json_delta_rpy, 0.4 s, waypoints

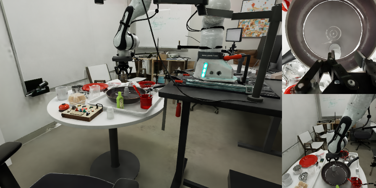R 577 -48 160, 0 1 -100, 94 33 0, 50. Camera -16 935 430, 39 -86 -33, -91 -42 0

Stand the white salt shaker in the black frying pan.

{"arm": {"position": {"x": -22.3, "y": 56.5, "z": 4.0}, "rotation": {"roll": -0.9, "pitch": 0.2, "yaw": -1.0}, "grip": 0.55}}
